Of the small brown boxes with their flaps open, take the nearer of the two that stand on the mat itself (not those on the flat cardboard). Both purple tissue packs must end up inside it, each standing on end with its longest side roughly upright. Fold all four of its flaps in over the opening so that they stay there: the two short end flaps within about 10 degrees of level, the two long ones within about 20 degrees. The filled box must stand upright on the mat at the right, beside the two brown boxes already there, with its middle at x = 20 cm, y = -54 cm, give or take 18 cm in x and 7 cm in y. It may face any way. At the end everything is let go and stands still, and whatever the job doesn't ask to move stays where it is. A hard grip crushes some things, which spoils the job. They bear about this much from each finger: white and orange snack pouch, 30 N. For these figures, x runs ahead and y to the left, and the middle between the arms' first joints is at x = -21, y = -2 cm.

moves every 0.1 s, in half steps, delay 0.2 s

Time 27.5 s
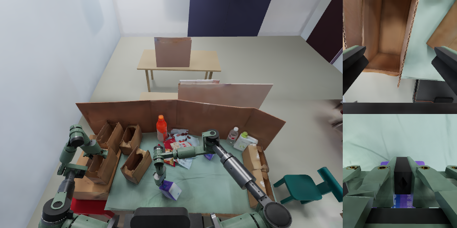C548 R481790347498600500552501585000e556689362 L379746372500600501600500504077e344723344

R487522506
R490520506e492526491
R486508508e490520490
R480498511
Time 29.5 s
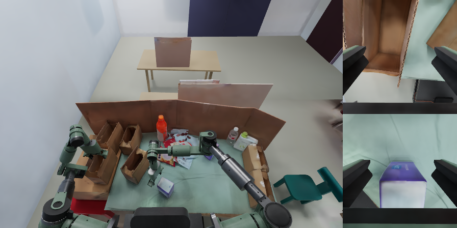C548 R473782351499600499551501586074e550688359 L379746372500600501600500504077e344723344

R499500502500502500500e498500499
R495498504502508501500e500496500
R493494508502514504500e501492503
R490490513503518506500e504488505
R486488517503524506500e504484505
R484484521502528508500e504482505
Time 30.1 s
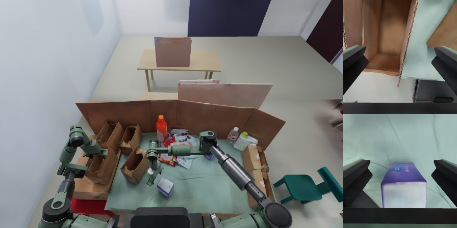C548 R472781352497600501559501581074e551686359 L379746372500600501600500504077e344723344

R483482522503532511500e509478508
R482480524505538512500e509476508
R479476525504540514500e508474507
R478474527501540514500e510472506
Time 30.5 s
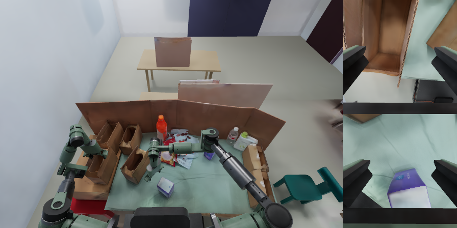C548 R468777357490599505578505563074e552681361 L379746372500600501600500504077e344723344

R478472527501542514500e510472506
R476470526500544516500e510470506
R476468526499544518500e513468505
R479466525497544517500e513468505
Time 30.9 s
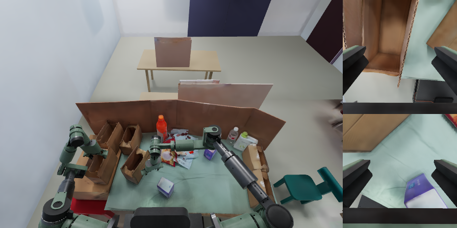C548 R464772361482598509592513538074e554676362 L379746372500600501600500504077e344723344

R480466523496542519500e513470505
R481466521496540519500e516470504
R482468520495540518500e512470502
R481468517493536517500e511472501
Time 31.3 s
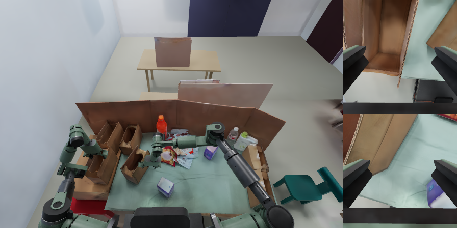C548 R459765366473595515596527505074e557670363 L379746372500600501600500504077e344723344

R484470516493532517500e512474502
R485472514493530517500e512476502
R489474512494528515500e509480500
R490478510494522510500e507482499
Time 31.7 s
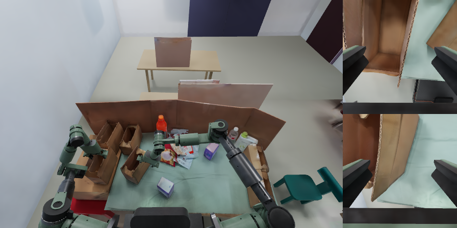C548 R455757370464592518588540474074e560663363 L379746372500600501600500504077e344723344

R492484507495516509500e504486500
R494488506496514507500e504490500
R497492505498508503500e503494499
R499496502e500498500
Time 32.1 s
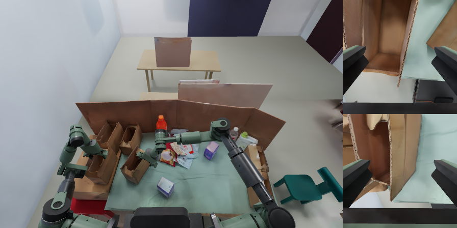C548 R454754371461590520581544460074e561660364 L379746372500600501600500504077e344723344

hold
hold
hold
hold
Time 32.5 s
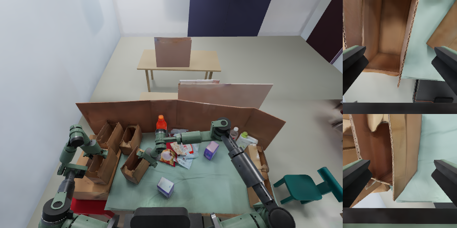C548 R454753371460590520580544459074e561660364 L379746372500600501600500504077e344723344

R493510505500498500490
R486520508500498500490
R484522507500498500492
R485522503
R485522505500498500500
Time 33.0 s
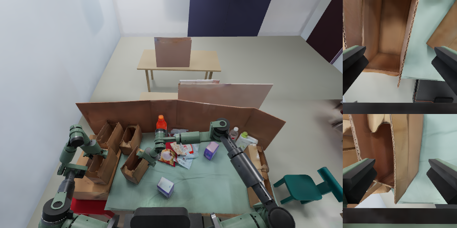C548 R452755373460589520580545460064e560662363 L379746372500600501600500504077e344723344

R484524507
R485522505500496500500
R487522502500496500494
R489524503500500500494
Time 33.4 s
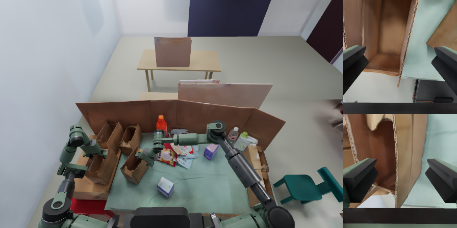C548 R448760375460589519581545462062e557667363 L379746372500600501600500504077e344723344

R488524505500500500495
R488526505
R489526503
R499518497500500500481
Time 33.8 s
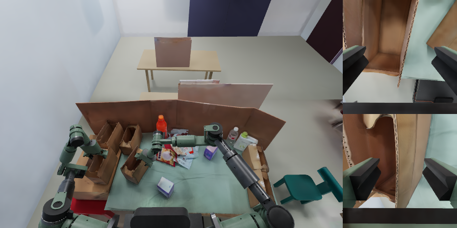C548 R446766376459589519581545462056e555671362 L379746372500600501600500504077e344723344

R507510495500500500481e509516505
R512508495500500500468e512516507
R512510495500500500484
R512508495500500500472
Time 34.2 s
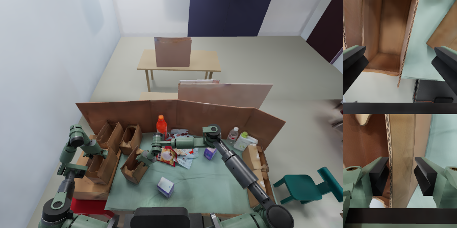C548 R446769375459589519581545462031e555673362 L379746372500600501600500504077e344723344

R512508495500500500483
R508504498500500500493
hold
R500502500
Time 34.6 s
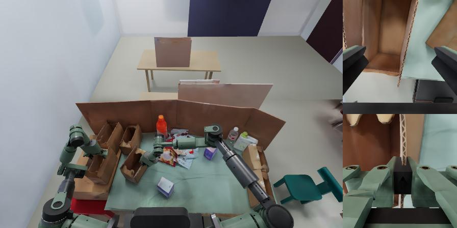C548 R448770374459589519581545462001e557674363 L379746372500600501600500504077e344723344

R500502500
R505490496
R509480492
R509476492
R509474492
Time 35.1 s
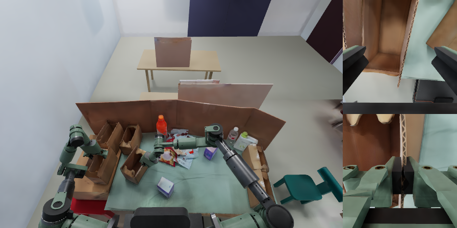C548 R449769373459589519581545462002e558674363 L379746372500600501600500504077e344723344

R511476493
R508476493e511492504
R506480494e508498502
R506480494
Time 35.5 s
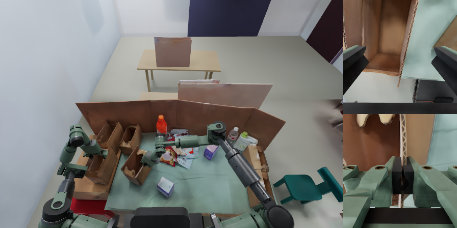C548 R452764371460590519581544462002e560670364 L379746372500600501600500504077e344723344

R509478492
R509476492
R509474492
R509474492
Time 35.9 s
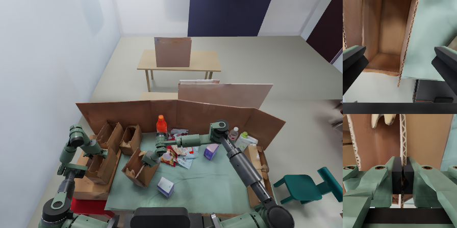C548 R454759369460590519581545462002e562667365 L379746372500600501600500504077e344723344

R507476492
R506480494
R504490498
hold
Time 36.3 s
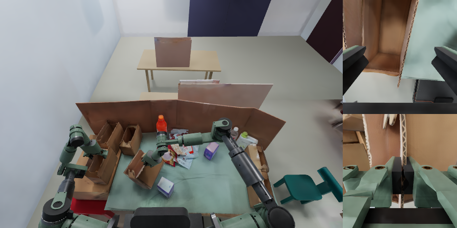C548 R456754367460590519581545462002e564664365 L379746372500600501600500504077e344723344

hold
hold
hold
R499470502e500474496
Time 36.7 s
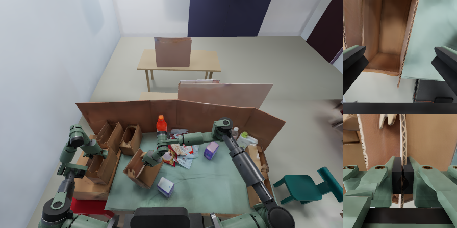C548 R456754367460589519581545462002e564661365 L379746372500600501600500504077e344723344

R499412502e502426488
R497400501e504420484
R499448502e503460490
R500488500
hold
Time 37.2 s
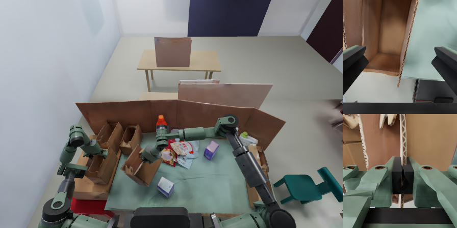C548 R455739367459589519581545462002e564651363 L379746372500600501600500504077e344723344

hold
hold
R507498504e506498501
R528492520501500498499e524494507
R556484539502498497499e550488513
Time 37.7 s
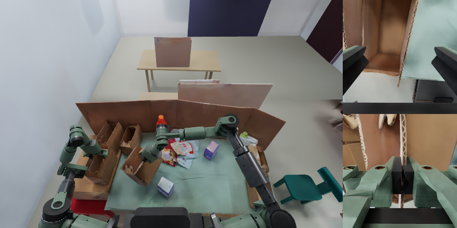C548 R456738367459589519581545462002e566650363 L379746372500600501600500504077e344723344

R585476553501498494499e576482516
R611468560501498494499e600476515
R634464564501496494499e623474510
R653462562501496494499e640474501
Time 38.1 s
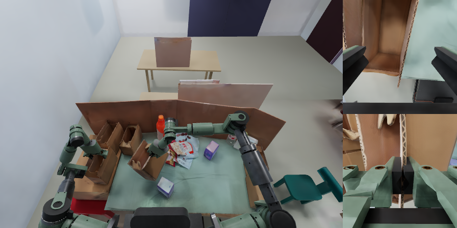C548 R473734378462591519584542465002e582647365 L379746372500600501600500504077e344723344

R672458554501498494499e654476488
R681460538499496493499e659480475
R687462523498494495499e668484460
R683466502498492496499e666490442
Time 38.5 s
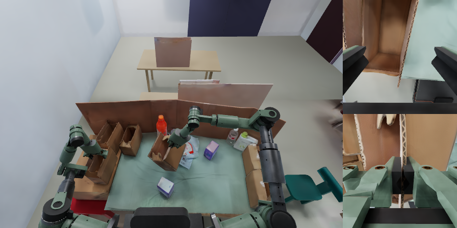C548 R508726388467593518588538470002e613642363 L379746372500600501600500504077e344723344

R683468486497494498498e663496427
R674472470496494500499e655504413
R655480454496492502499e639510404
R640484444497492505498e627516397
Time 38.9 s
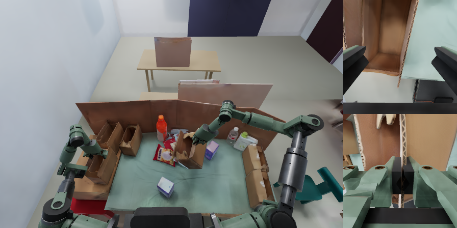C548 R547719385468594514591535476002e646641349 L379746372500600501600500504077e344723344

R619488436497492505499e606520399
R598492436497492505499e586520406
R576494442497492505498e566520416
R558496450498494503499e549518429
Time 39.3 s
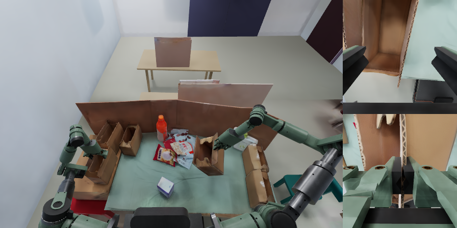C548 R573717372464593509591537483002e669644330 L379746372500600501600500504077e344723344

R541498461e535514446
R522498478499498502498e521510468
R508500493e508504486
hold
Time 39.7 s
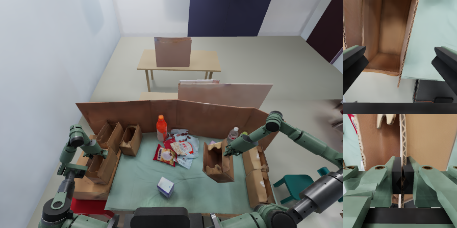C548 R583716363463592506591538486002e678647318 L379746372500600501600500504077e344723344

hold
hold
hold
R503510502e503504495
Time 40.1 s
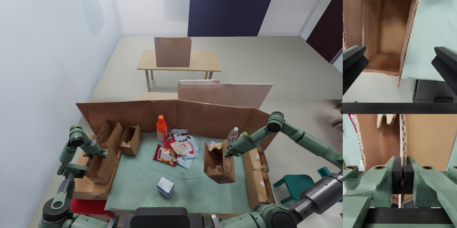C548 R583717363462592506591538486002e679648316 L379746372500600501600500504077e344723344

R512540507498500503498e510514490
R526576510497498505499e516526479
R545606510e521528471
R560620504499498502499e522524464
R572622495501496498499e520518461
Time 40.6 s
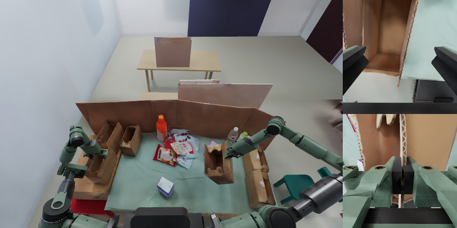C548 R587730366459591505590541487002e681651313 L379746372500600501600500504077e344723344

R576614483498498495499e516510463
R566590480498500495499e512504470
R544554484e506500481
R518520492e502500492
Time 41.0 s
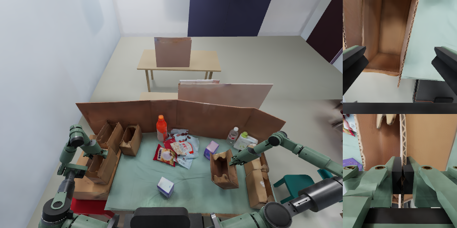C548 R602754363461592504592539490002e685654306 L379746372500600501600500504077e344723344

R504504498
hold
hold
hold
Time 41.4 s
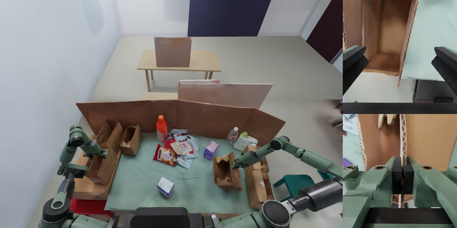C548 R605757362462592504592539489002e686654304 L379746372500600501600500504077e344723344

R500506500501498498514
R500510500501498498510
R512508500500500500508
R523506497
R525506496
